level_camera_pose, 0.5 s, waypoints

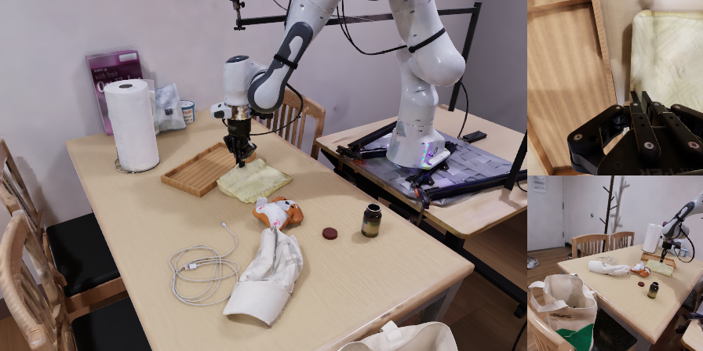R -81 646 1155, -1 100 -1, 74 0 -67, 9. Camera 691, 0 52 86, 100 1 0
R480661539499600499574500433009

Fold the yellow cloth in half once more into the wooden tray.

R479650540500600500575500433000
